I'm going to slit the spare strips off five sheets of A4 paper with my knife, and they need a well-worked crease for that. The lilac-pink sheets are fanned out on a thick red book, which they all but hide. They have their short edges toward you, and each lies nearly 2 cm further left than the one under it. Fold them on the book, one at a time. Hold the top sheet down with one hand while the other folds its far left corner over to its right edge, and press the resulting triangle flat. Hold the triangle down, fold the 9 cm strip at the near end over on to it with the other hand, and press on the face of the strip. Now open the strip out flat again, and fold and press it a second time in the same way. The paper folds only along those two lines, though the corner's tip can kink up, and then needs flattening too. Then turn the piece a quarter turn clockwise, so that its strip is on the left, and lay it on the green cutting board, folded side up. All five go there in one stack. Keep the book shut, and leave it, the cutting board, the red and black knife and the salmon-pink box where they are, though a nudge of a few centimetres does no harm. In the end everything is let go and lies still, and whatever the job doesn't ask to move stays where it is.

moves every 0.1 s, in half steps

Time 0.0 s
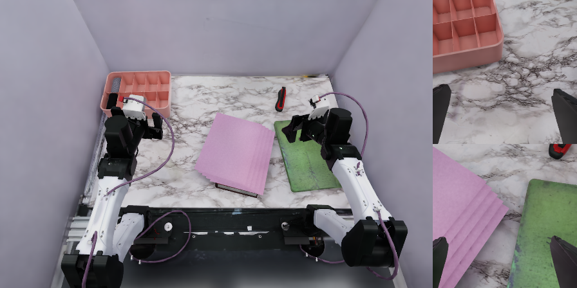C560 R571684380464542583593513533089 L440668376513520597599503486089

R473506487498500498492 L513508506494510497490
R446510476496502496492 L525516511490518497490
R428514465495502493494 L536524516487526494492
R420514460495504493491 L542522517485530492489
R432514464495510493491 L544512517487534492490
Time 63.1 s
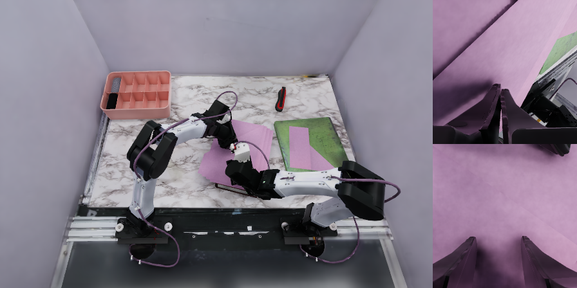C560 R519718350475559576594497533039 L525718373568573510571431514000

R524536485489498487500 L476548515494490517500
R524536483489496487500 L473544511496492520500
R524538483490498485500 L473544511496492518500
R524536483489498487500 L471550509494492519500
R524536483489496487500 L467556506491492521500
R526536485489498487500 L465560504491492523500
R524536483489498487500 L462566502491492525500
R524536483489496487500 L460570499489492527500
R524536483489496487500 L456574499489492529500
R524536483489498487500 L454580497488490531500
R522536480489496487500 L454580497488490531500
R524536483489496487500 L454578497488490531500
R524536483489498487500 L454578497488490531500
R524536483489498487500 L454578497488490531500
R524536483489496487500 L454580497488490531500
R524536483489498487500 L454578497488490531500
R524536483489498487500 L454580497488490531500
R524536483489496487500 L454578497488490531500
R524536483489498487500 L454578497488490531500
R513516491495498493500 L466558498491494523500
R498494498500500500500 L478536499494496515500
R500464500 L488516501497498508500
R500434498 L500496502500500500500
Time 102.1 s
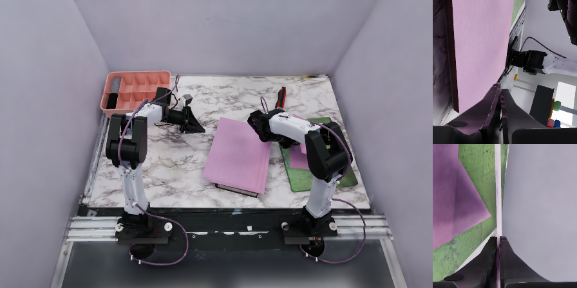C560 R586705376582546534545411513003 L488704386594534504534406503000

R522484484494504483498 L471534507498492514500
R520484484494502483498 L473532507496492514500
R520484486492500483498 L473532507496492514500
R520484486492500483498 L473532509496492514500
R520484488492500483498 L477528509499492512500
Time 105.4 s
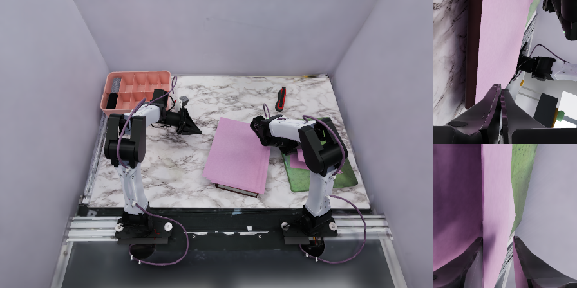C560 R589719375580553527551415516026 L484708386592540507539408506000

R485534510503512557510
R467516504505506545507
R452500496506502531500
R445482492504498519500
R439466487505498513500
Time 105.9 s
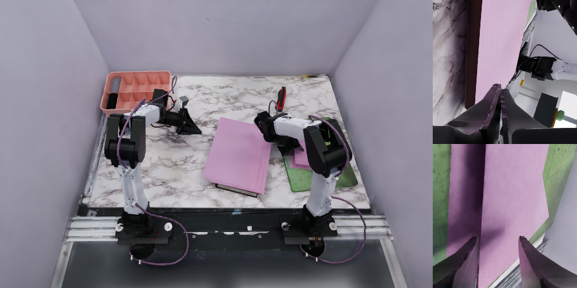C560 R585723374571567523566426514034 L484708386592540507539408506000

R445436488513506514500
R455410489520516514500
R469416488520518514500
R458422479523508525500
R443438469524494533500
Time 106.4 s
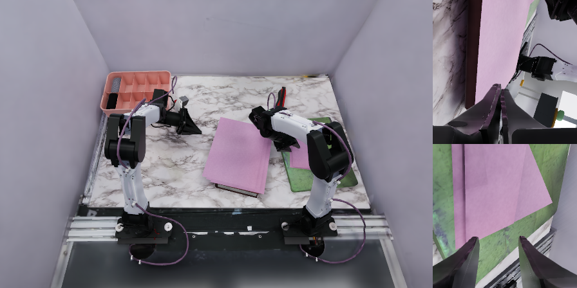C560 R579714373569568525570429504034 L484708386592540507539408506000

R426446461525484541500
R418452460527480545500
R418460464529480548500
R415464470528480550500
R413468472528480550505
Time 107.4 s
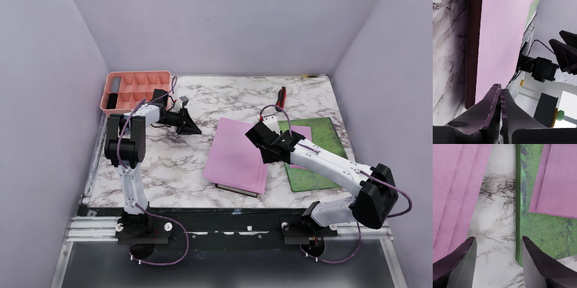C560 R555701359522577560593466509039 L484708386592540507539408506000

R402482480532478556500
R400484480532478556500
R398486480531478558500 L511516495
R396484480531478560500 L521532492
R393482481533478560500 L530548487
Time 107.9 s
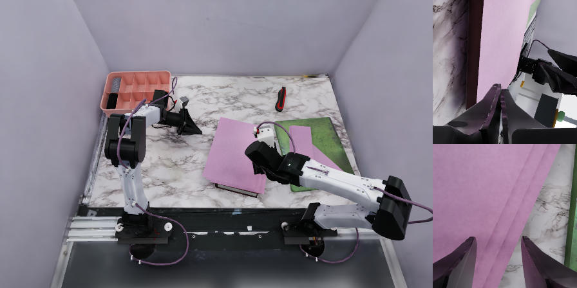C560 R542703353495569573597487519039 L484709387592539508539408505000

R393478481533478562500 L536558484
R393472481535478562500 L529564493
R399464486535480560500 L518564502504496502500
R418458494528486552500 L505550509505494505500
R439466505520494537500 L503546506505494505500
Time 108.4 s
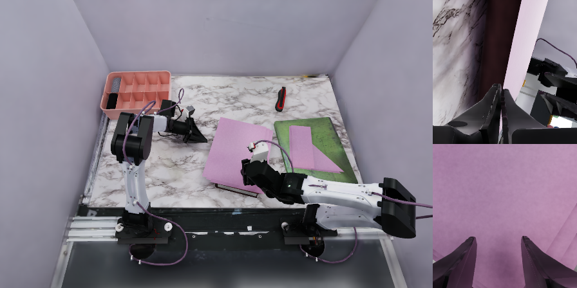C560 R527707347468553579594507533039 L490720383592538505537408508000

R456476511512498521500 L503538508507496505500
R467492508507498511500 L503538508507496505500
R475506503502496502500 L504538504503496506500
R478500501 L504532500501496506500
R480496500504496504500 L502522500503496506500
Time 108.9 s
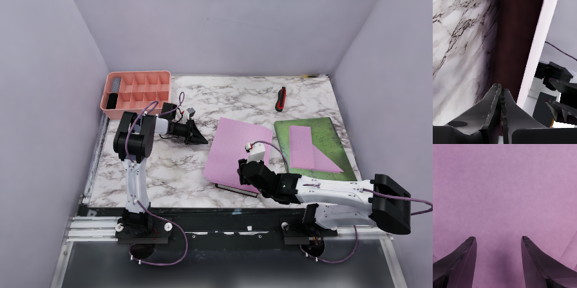C560 R525709348468552579594507533039 L490724384593537506537407506000

R480494502504496504500 L502516502503496506500
R480498502502496504500 L500514502503496506500
R480500502502498502500 L500514502501496508500
R478498501502496504500 L500514500501496508500
R478492501503496506500 L498512500501498506500
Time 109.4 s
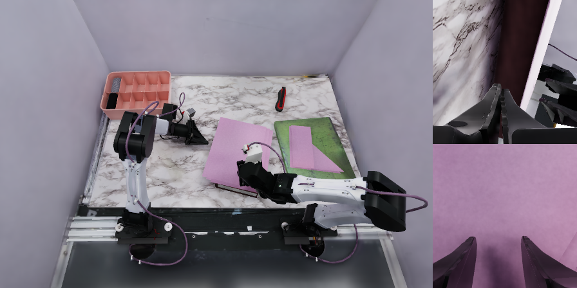C560 R526713348471555578594503533039 L490725384592538508538408506000

R478482501505496509500 L498508500
R476478501505496511500
R476478501505496511500
R478478501505498511500
R478478501505496511500
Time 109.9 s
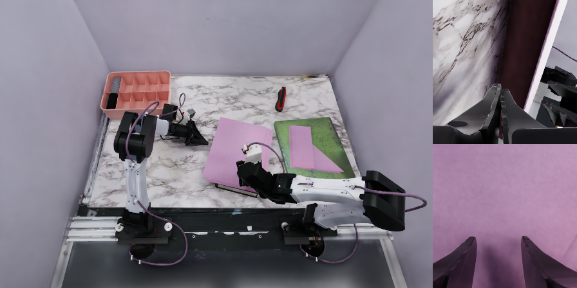C560 R525713348471555578594503533039 L490726384591540508540408506000

R478478501505498511500
R481480504505498509500
R488484503503498506500
R492488503
R496490504
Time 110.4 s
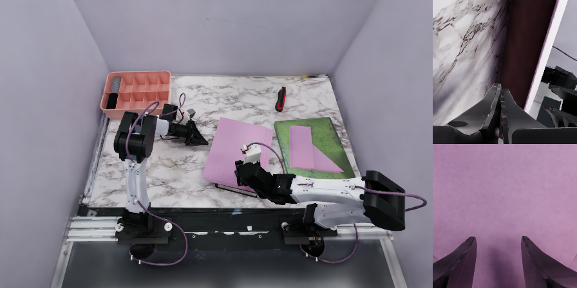C560 R523712348468553579594506534039 L490726384591540508540408506000

R498492502
R500494502
hold
hold
hold
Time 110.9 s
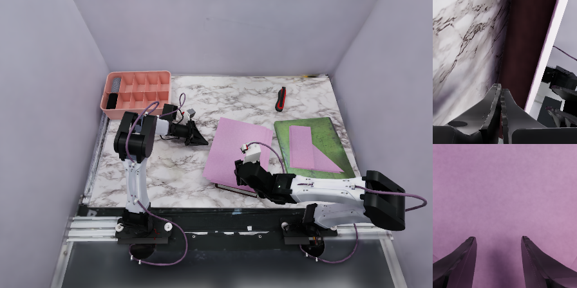C560 R522711348467552579594506535039 L490726384591540508540408505000

R500516500497500494500 L527502493
R500532502495502487500 L554504486
R498544502492502483500 L552502486
R502552500492502481500 L537500492
R520562488487498476500 L511492507500494500500
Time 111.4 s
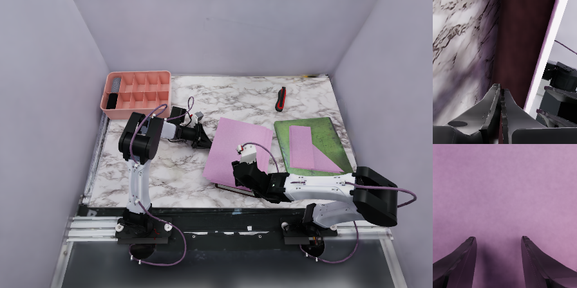C560 R522715348470556577594502535039 L498727380592539504539408504000

R539570476481496472500 L496488516500490502500
R537560476483496476500 L492490513500492502500
R533552478484498478500 L492480513502492502500
R530544481488498482500 L493468511502494500500
R530544481488498482500 L495454511502494500500
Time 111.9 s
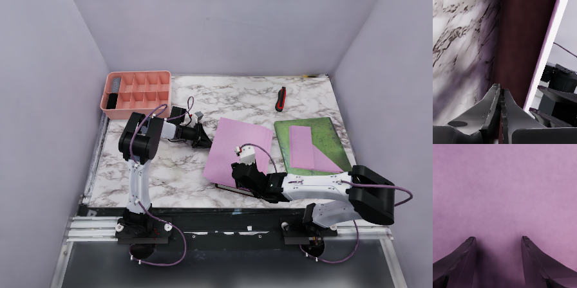C560 R522718347472559576594499535039 L498727380592540505539408506000

R530544481488498482500 L495440511502494500500
R530544481488498482500 L503426510504494500500
R530544483488498482500 L511416509506494501500
R530542483488498482500 L522416501506494501500
R530540483490498483500 L531418492504494500500
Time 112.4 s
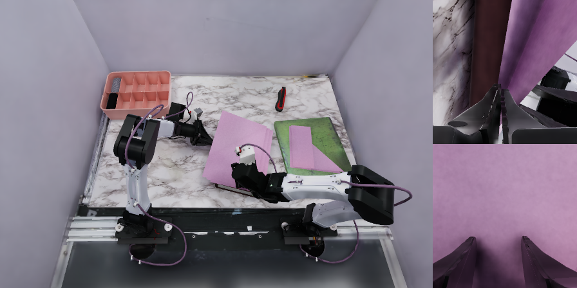C560 R522718347472559576594498535039 L499718380591540506540408506000

R528538483490498483500 L543428479
R528538483490498485500 L546440467
R530538485490500485500 L545460463500494500500
R528538485490500485500 L544474465502492500500
R528538483490498483500 L547484473504492498500
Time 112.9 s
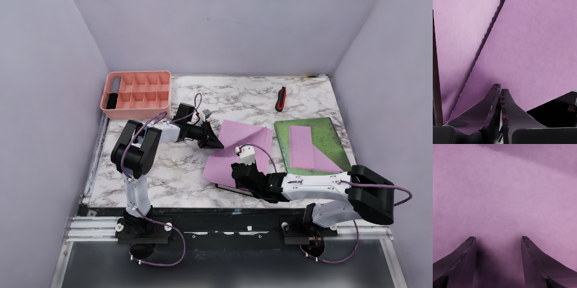C560 R523718347472559576594498535039 L507713371591541503541409507000

R528538483490498483500 L549488480506492499500
R530538485490498483500 L556484501509486511500
R528538485490500485500 L560480519509480525500
R528538485490500485500 L565478532510476537500
R528538485490498485500 L567470544509472543500
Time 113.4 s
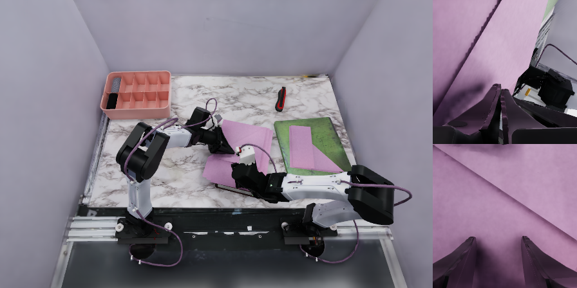C560 R523718347473559576594498535039 L519715368585552506552415508000

R528538485490498485500 L561474543507470547500
R528538485490498485500 L554488539502468553500
R528538483490498483500 L529520530495472544500
R528538483490498483500 L505554523488476535500
R528538483490498483500 L484574514483482526500
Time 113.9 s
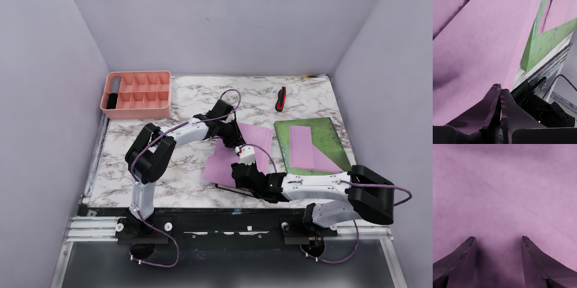C560 R523718347473559576594498535039 L530711372573567514567426508000

R528538483490500485500 L482570514486484520500
R528538485490500485500 L480552512490486517500
R528538485490500485500 L479538512494488515500
R528536485490498485500 L475542507494488517500
R528538485490498485500 L475542507494488517500
R528538485490498485500 L471550505491488521500
R528538483490498485500 L468556502491488523500
R528538483490498483500 L464560500491488525500
R528538483490498483500 L462566498489488527500
R528538483490498483500 L458570497489488529500
R528538485490500485500 L456576495488488531500
R528538485490500485500 L454580495486488533500
R528538485490500485500 L454580495488488533500
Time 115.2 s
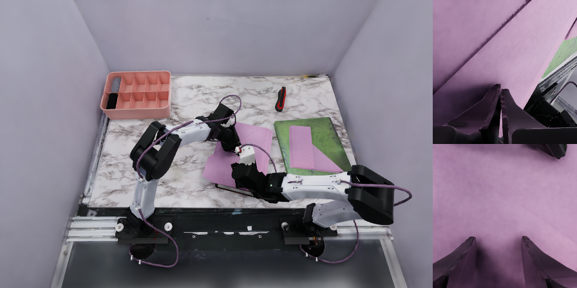C560 R523718347473559576594498535039 L528720370567574510572432515000

R528538485490498485500 L454580495488488531500
R528538485490498485500 L454578495488488531500
R528538485490498485500 L454580495488488531500
R528538483490498483500 L454580495488488531500
R528538483490498483500 L454580495488488531500
R528538483490498483500 L454580495488488531500
R528538485490500485500 L454580495488488531500
R528538485490500485500 L454580495488488531500
R513516491495500491500 L466558496491490523500
R500494498500500500500 L478536497494494515500
R500464498 L488516499497496508500
R500436496 L498496500500500502500
R512420518500488500500 L498484500
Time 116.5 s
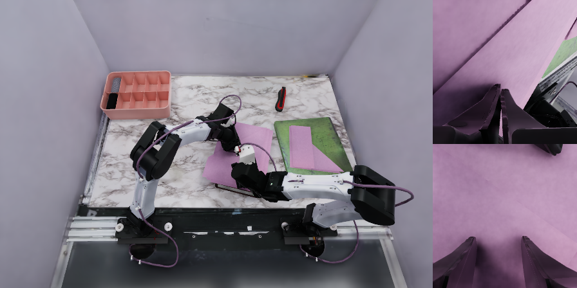C560 R524716346474562574593495537039 L528720370567574510572433515000

R515408544503476506500 L496472500
R516416556505470509500 L496464502
R516426568507462507500 L498450504
R506432567509450507500 L501434506
R493440556509452509500 L505432511506498497500
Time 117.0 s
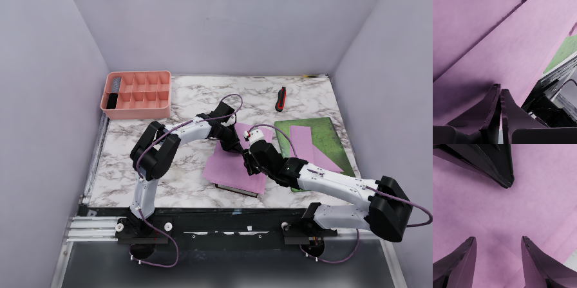C560 R531709355467565568588496547039 L527719369564576507575436518000

R491440557515452512500 L475438503509500489500
R483442556520450514500 L446448494510502481500
R483444560522450517500 L427454485511506477500
R489446573526452517500 L417460488513506473500
R487450575528450517500 L423462491516510470500
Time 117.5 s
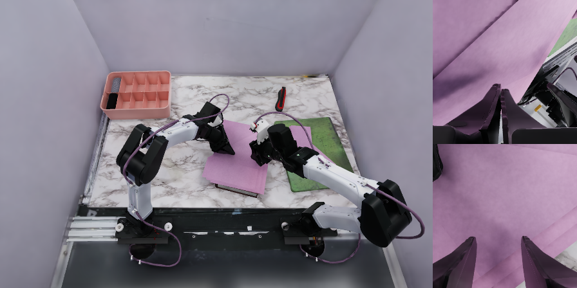C560 R538709365452566557576498565039 L515715366569573506571432518000

R485450575530450518500 L429464486516512468500
R487448577532450518494 L429464484518512468500
R487446581534448518494 L430464482518514466500
R489446579534450516495 L432464480518514468500
R493448580536450516500 L430470478518514468500
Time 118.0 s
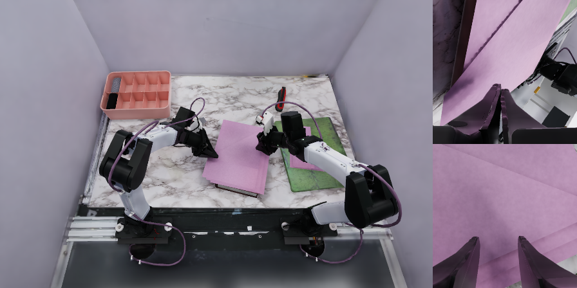C560 R541710375439563548561500579033 L501715362578563505562423515000

R495450578537448514500 L429476474518514468500
R497454576535450514500 L431482470516516470500
R492470555525462511500 L432490464516516470500
R486488531515472508500 L435500456516516470500
R482500512507482507500 L438508446511516471500
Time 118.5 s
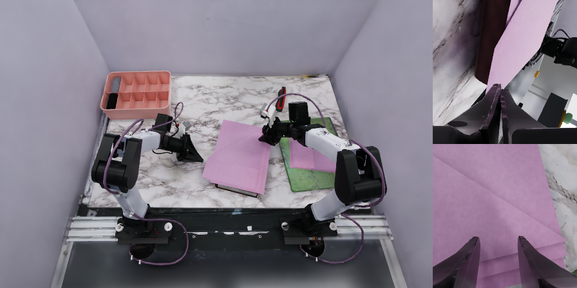C560 R544712385428558538544496590033 L485716357587549504549413508000

R482508512503486506500 L463522455509514477500
R486510516501490506500 L487536472508512483500
R486508520501492506500 L507550479503508488500
R487502523503494506500 L512556487503506492500
R487490523505496507500 L513532495507504493500
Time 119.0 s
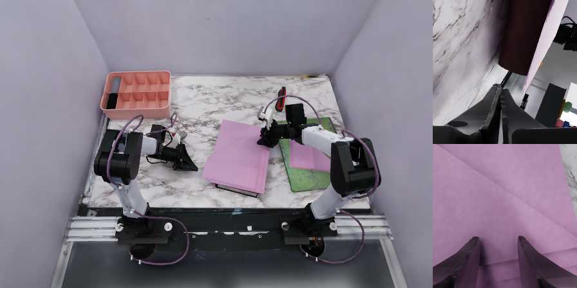C560 R543717385427560532541502591033 L481725352590544501544410506000

R490496519505496505500 L512510503507502493500
R492502517504496504500 L508498503507502493500
R497512510500498500500 L506494501501500494500
R500520502496498498500 L504494496499500494500
R504526496495500495500 L505494495497500494500
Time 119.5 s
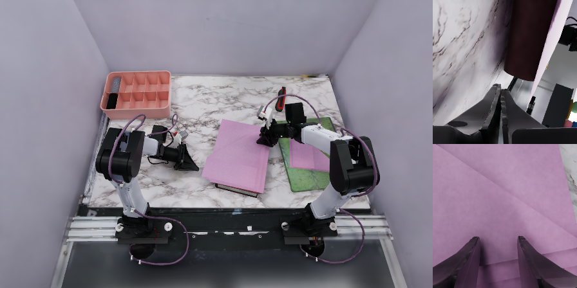C560 R543717386426559531541502591032 L482726353590543503543410501000

R505530495493500495500 L505496493496500496500
R507536491489502495500 L503496494
R510540487487502492500 L502498498
R510544485485502492500
R512548481483502490500
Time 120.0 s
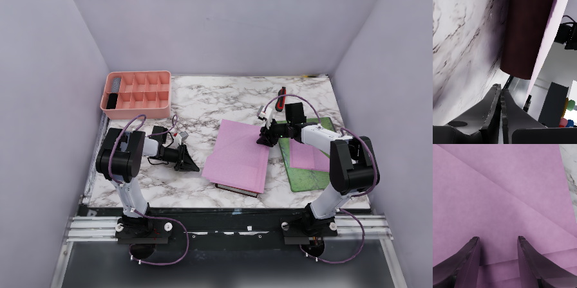C560 R543717386426559531540503591032 L482726353591541502541409503000

R512550481483502490500
R512548481485504490500
R512548481485504490500
R512550481485504490500
R512550481485504490500
R512548481485504490500
R512550481485504490500
R512548481485504490500
R512548481485504490500
R512548481485504490500 L523502493
R512550481485504490500 L548506487500498500500
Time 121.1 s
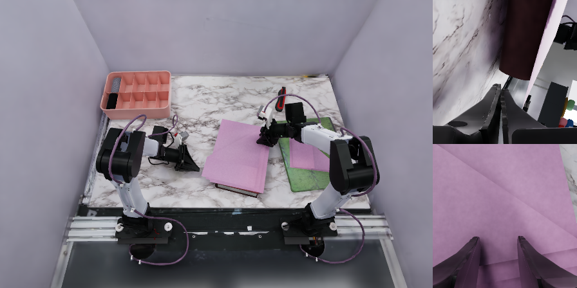C560 R543717386426559531540503591032 L483726353591541502541409503000

R512548481485504490500 L544504487
R512548481485504490500 L526500499502494502500
R512548481485504490500 L506490521506490503500
R512548481485504490500 L495488524508490503500
R512548481485504490500 L494480517507492505500
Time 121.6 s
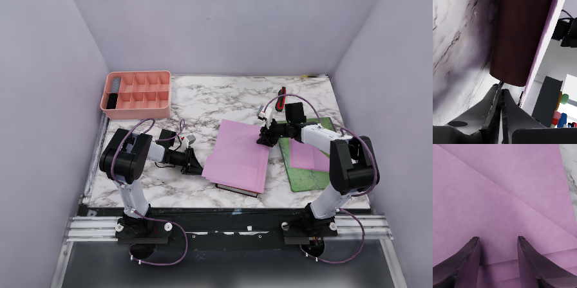C560 R543717386426559531540503591032 L489726349592540498540408505000

R512548481485504490500 L494470517509494505500
R512548481485504490500 L492458515509494505500
R512548481485504490500 L492452515507494505500
R512548481485504490500 L499444524505494505500
R512548481485504490500 L506438533505494505500
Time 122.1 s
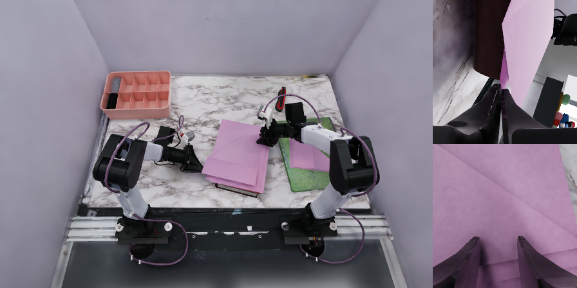C560 R543717386426559531540503591032 L489719349592539499539408503000

R512548481485504490500 L515434546503492506500
R512548481485504490500 L520436553503492506500
R512550481485504490500 L525446561503492508500
R512548481485504490500 L529456564501492510500
R512548481485504490500 L528474568501490510500
